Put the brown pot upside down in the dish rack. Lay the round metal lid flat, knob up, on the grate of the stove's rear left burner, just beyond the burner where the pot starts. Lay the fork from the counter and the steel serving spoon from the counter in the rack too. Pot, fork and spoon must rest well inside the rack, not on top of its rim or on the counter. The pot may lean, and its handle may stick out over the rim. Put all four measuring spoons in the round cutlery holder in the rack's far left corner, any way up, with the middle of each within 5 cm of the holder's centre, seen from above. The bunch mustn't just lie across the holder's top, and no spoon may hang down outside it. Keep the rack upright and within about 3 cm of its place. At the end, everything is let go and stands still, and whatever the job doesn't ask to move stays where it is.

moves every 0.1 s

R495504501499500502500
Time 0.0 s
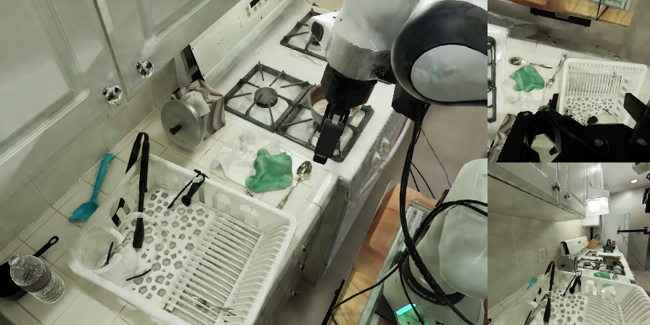C555 R536634352491600496466493406085e647586303

R491509503498501503500
R480519506495502507491
R471528509492502511491
R470529509491502511494
R468531509491501512492
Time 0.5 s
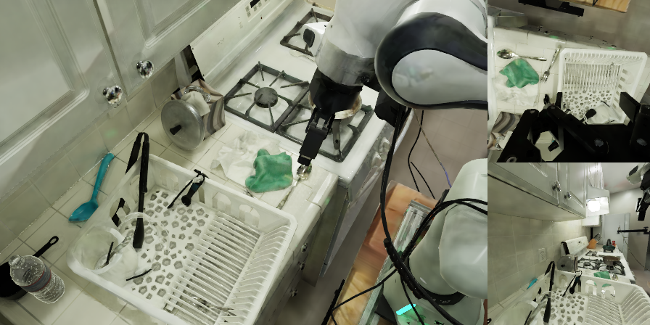C555 R529641355482598491464485408075e646584305

R466531509490501513492
R464532508490501514495
R463533509490501514493
R463534510490502514493
R463533510491502514493
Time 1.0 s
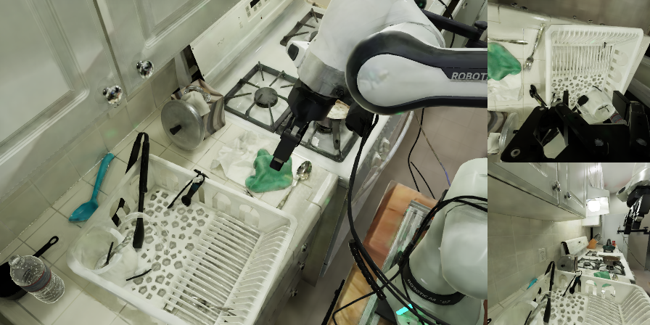C555 R517653359466592481465469412061e642580311

R463534511491502514492
R463534512491502514492
R464534512491501514495
R464534514493502513493
R464535516495502512493
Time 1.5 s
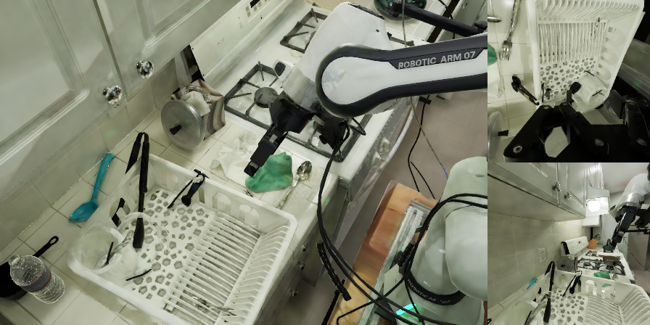C555 R504665362450582473469454417049e634575323

R465534517497502510493
R467536520500503508492
R468537523504503507492
R469534525506503506495
R469534528510503504493
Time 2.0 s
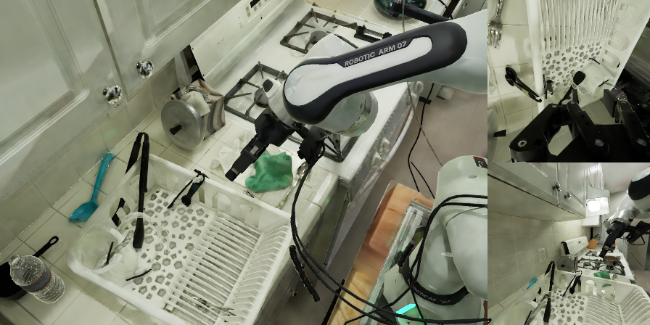C555 R494678368441577475471451418037e620571334

R470534532513504503493
R471533533514504501493
R474531531514504500493
R477527529514503499493
R481522527513503499495
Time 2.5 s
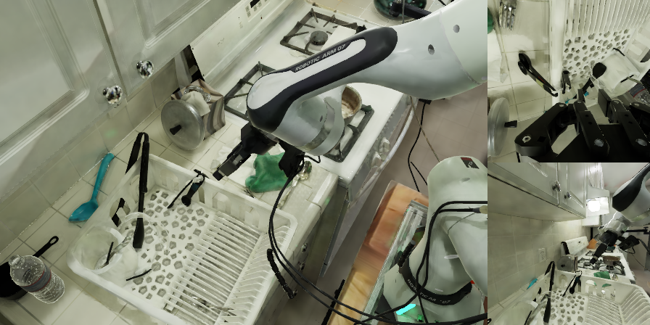C555 R487688376438578489467462414023e603569338

R484518524511502499500
R486514521509502500500
R488510519508502500500
R491506515507501500500
R492505514506501500500
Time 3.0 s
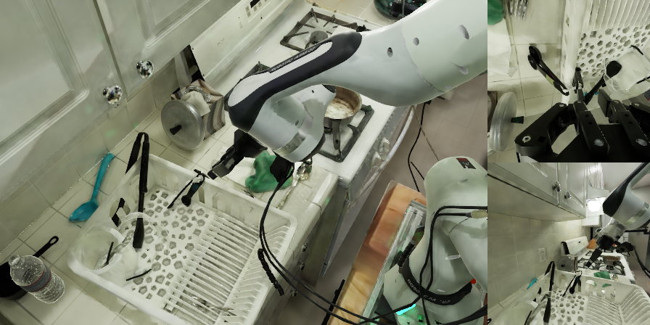C555 R483693380439579496466469412023e593570336

R492505513506501500500
R492506513506501500500
R492506513506502500500
R493505512505501500500
R494503510504501500500
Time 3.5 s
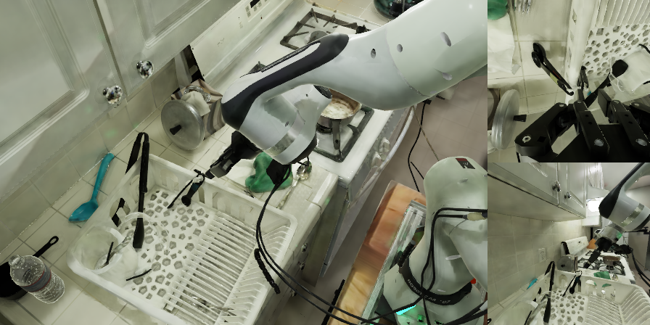C555 R482695382439579499465472411023e588570335

R495501509504501500500
R496500508503501500500
R496499507
R497499507
R497499505
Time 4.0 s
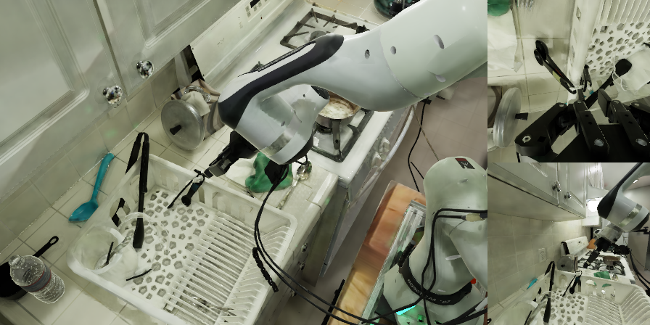C555 R481696383439579501464473411023e586570335

R498500504
R499500502
hold
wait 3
R500501499
R499503499500500501500
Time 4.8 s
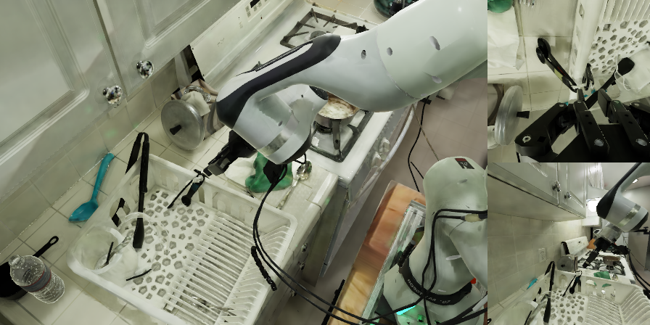C555 R481696384439579502464474410023e585571335

R496507499501500503500
R493511499501500504500
R489515499502500504500
R486517499502500505500
R485518499502500505500
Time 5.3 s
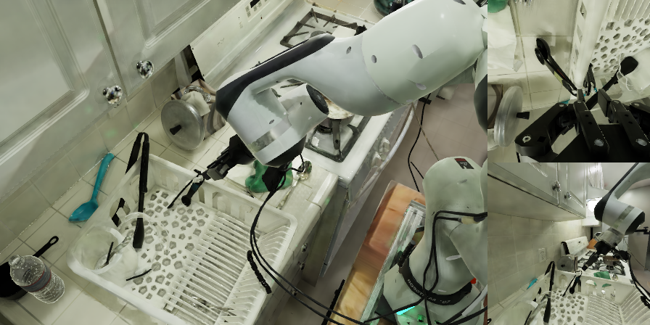C555 R479699383435576506463475411023e580572333

R484518500501500506500
R486514501501499505500
R489510502501499504500
R492506503
R494502502
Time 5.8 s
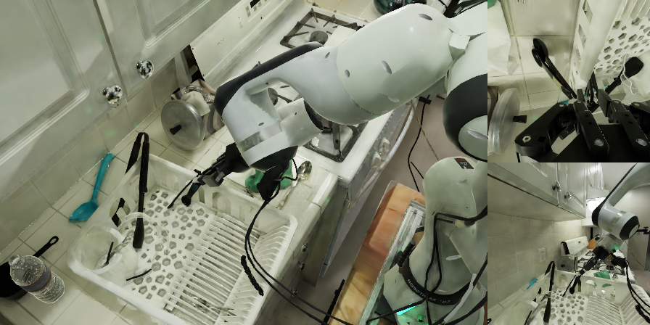C555 R476704383433574508463476410023e573574332

R495500501
R496499500
R497499500
R497499500
R498499500498500502477
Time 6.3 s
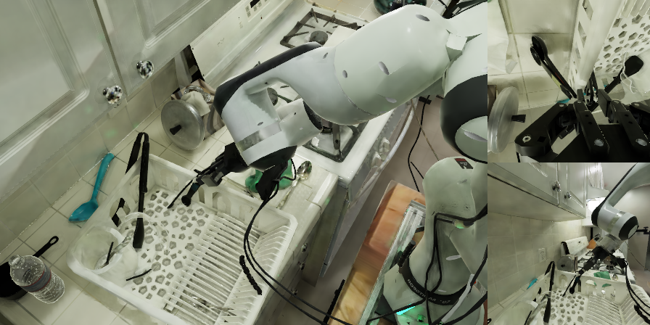C555 R475704383432573507464475410021e573574332

R499500500499500501477
R500500500499500501481
R501501500499500500491
R501501500500500500495
R502501500500500500495
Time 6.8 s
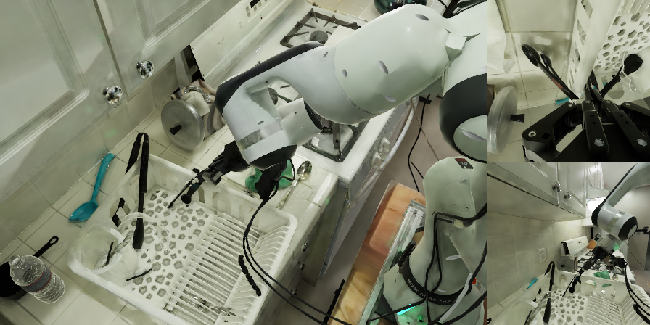C555 R475704384431572506465474410005e573574332

R502501500500500500495
hold
hold
R502501500
R502501500
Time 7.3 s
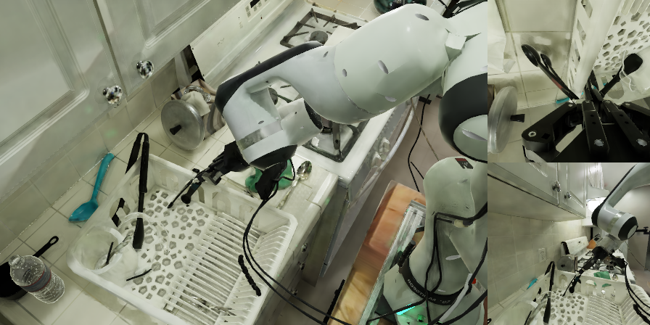C555 R475704384431572506465474410005e573574332

R502498500
R502495500
R502486500
R502477500
R502465500
R502456499
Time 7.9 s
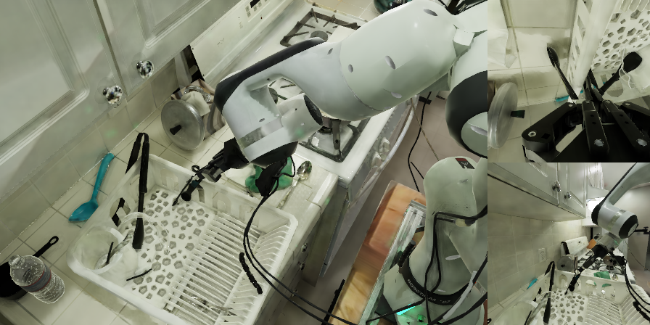C555 R475701385432573507465475410005e576573333

R502447497
R502442495
R503439493
R503437492
R503439492
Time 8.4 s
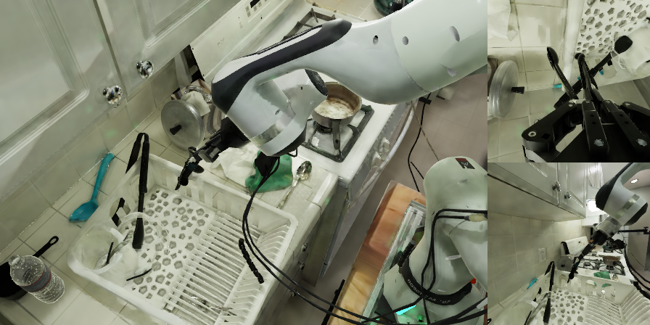C555 R474683386433574507465476409005e590570335

R503441491
R504452492498502502496
R505462493499502502496
R505475494
R503484494
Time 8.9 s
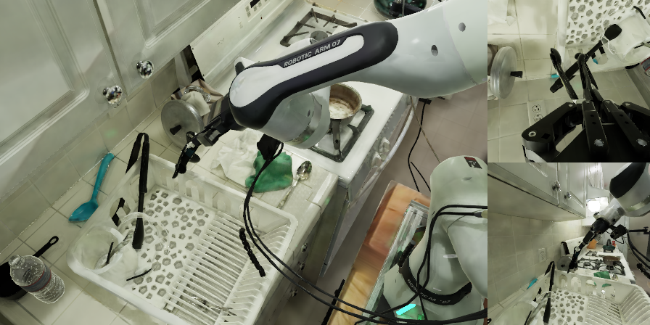C555 R475670385432573506465475410005e603569335

R501490494
R499492495
R498492495
R498491495
R498491496
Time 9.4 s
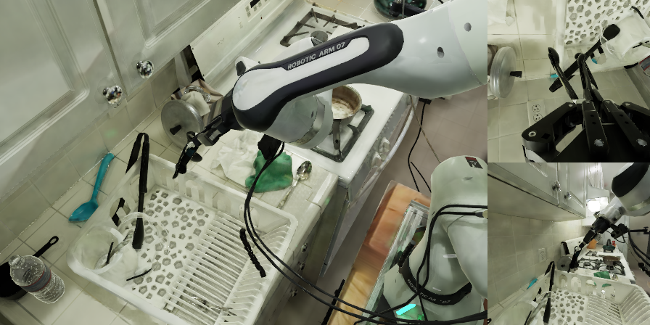C555 R475669384432573506465475410005e604569335

R499493497
R500496499
hold
hold
hold
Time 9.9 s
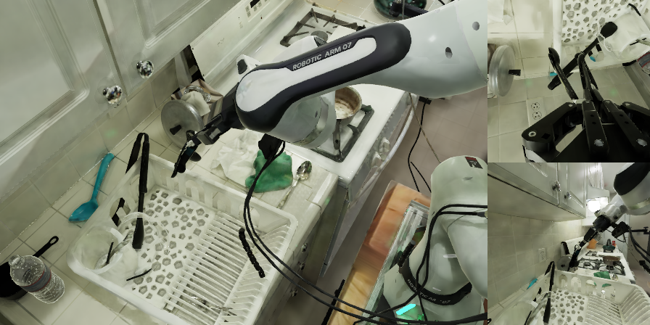C555 R475668384431572506465474410005e606569335

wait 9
R496500496
R492499490500500499496
R483497479501500498496
R476495470502500497496
R475496470502500497495
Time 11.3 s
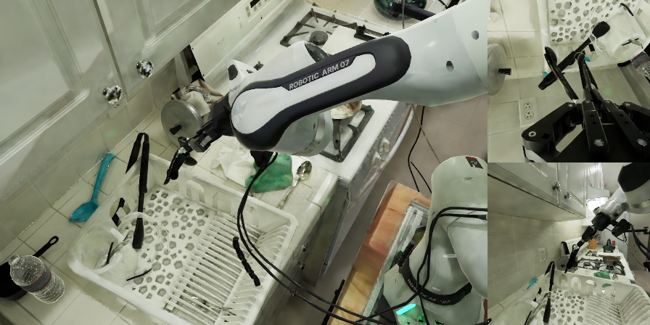C555 R470666376432573506465475409005e604569333

R474497470503501496496
R473496473503501496496
R471495473502501496495
R470495472502501496496
R469495472502501496496
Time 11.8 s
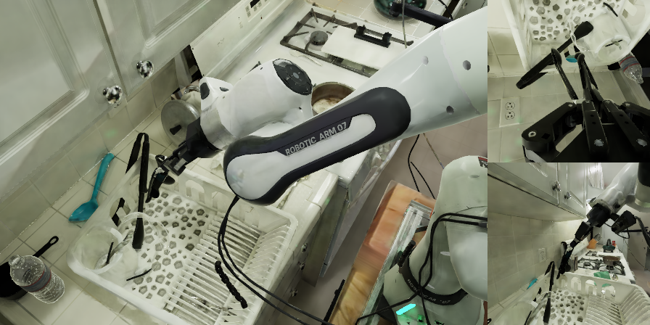C555 R461663362435575509465481408005e599568327

R469495471502501496495
R468495471501501496495
R468495471501501495496
R469495472501501494496
R469495472501501494495
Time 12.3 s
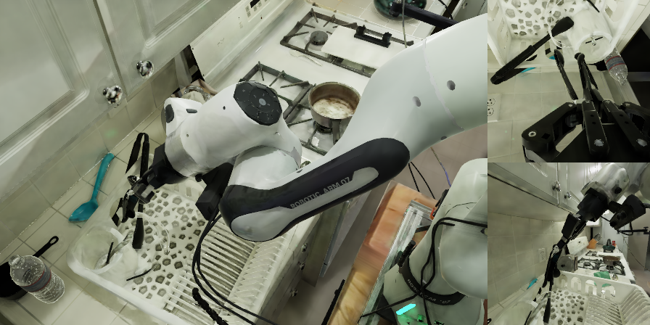C555 R450661347437577511466485407005e593569323

R468494473501502494495
R468494473501502494496
R466496475501503493496
R463498477501505493496
R468500485500505494496
